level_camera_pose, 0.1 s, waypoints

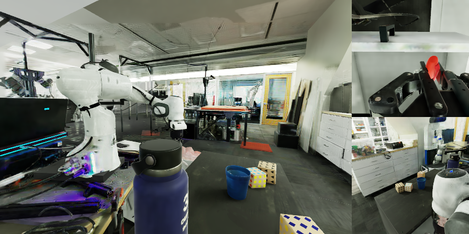R 4 319 779, 0 100 -1, 47 1 88, 19. Camera 669, 0 11 99, 100 0 0
R501580445500600499547501588019

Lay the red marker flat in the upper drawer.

R509599441503600498546500589000
